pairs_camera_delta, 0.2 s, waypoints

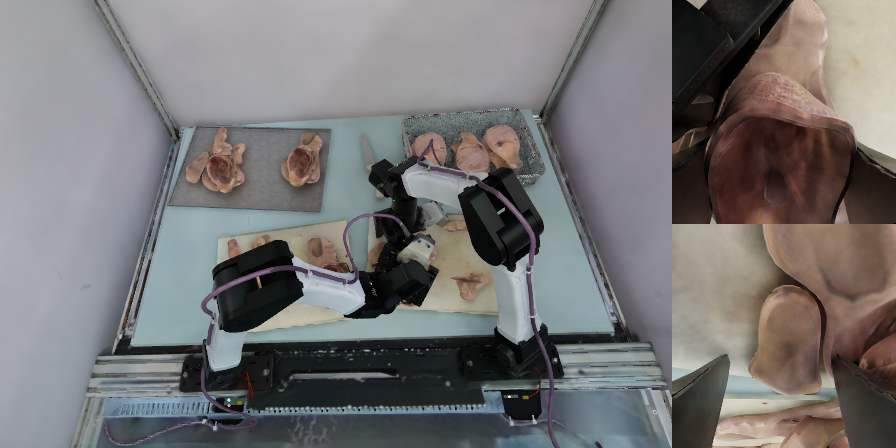R 129 55 1024, 8 59 80, 31 75 -58, 76. L 169 122 977, 46 -30 83, 84 46 -30, 75. Camera 931, -6 -53 -85

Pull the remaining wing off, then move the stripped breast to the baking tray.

R: position x=+0 y=+0 z=+0 grip=-1 | L: position x=-1 y=+14 z=+3 rotation rx=-2.4 ry=-0.4 rz=+2.1 grip=-22
